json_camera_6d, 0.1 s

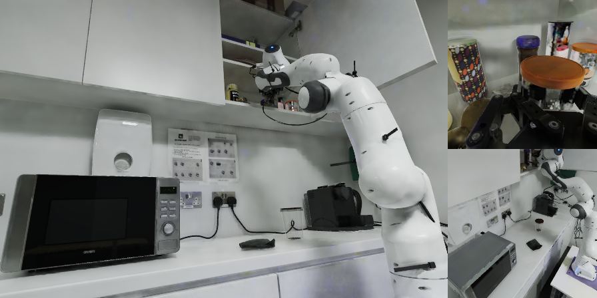R 273 -317 1361, 16 42 89, 99 -6 -14, 73. Camera 124, -5 -96 27
{"arm": {"position": [0.273, -0.317, 1.361], "rotation": [0.007, -0.904, 0.428, 0.988, -0.061, -0.144], "gripper": 0.073}}

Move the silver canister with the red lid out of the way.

{"arm": {"position": [0.266, -0.313, 1.385], "rotation": [-0.033, -0.917, 0.397, 0.986, -0.095, -0.138], "gripper": 0.032}}
